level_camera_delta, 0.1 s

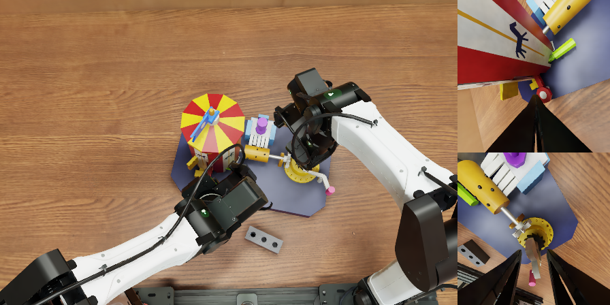R 167 791 269, 0 100 -1, 78 0 63, 39. L -48 799 211, -13 76 64, 60 57 -56, 0. Camera 886, 0 94 33, 100 0 0

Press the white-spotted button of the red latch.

R500491501501500500501 L500500500500500500500
